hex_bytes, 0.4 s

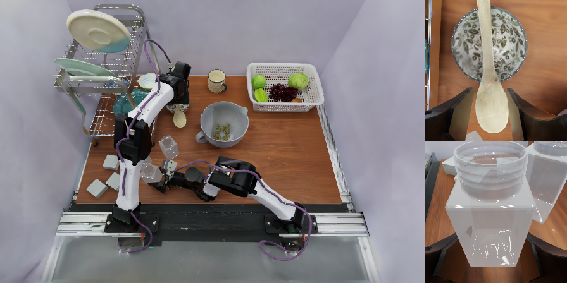R -240 929 343, -98 -4 20, 20 1 98, 57. L -148 841 665, -13 83 54, 99 6 14, 42. Camera 965, 1 88 48, 100 -1 0

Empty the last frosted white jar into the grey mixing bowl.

7FD7F67FE80580E7FDD1D83780487A7D67DA7CE828
